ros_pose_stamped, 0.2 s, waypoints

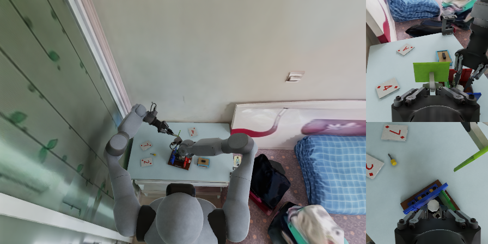R 504 59 80, 28 25 -93, 67 -74 1, 24. L 606 92 196, -19 -72 -67, -97 26 -1, 10. Camera -103 -24 1396, 56 3 -83, 3 -100 -2
right_pose: {position: {x: 0.5039, y: 0.0594, z: 0.0798}, orientation: {x: -0.915, y: -0.355, z: -0.179, w: 0.066}}
right_gripper: {position: 0.0243}
left_pose: {position: {x: 0.6062, y: 0.0924, z: 0.1959}, orientation: {x: 0.556, y: -0.724, z: 0.250, w: 0.321}}
left_gripper: {position: 0.0098}

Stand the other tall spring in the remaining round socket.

right_pose: {position: {x: 0.5022, y: 0.0609, z: 0.0782}, orientation: {x: -0.916, y: -0.356, z: -0.172, w: 0.066}}
right_gripper: {position: 0.0102}
left_pose: {position: {x: 0.6063, y: 0.0926, z: 0.1957}, orientation: {x: 0.556, y: -0.724, z: 0.251, w: 0.322}}
left_gripper: {position: 0.0000}
